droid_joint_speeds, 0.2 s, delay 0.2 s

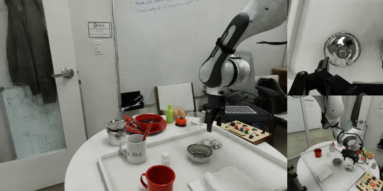R joints -8 52 -4 -99 7 149 -30, 630 -130 94, -2 2 -100, -23 97 2, 89. Camera 131 516 476, 83 -48 -28, -50 -86 -3

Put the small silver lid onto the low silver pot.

[0.00, -0.01, 0.00, 0.00, 0.01, -0.01, 0.00, 0.00]
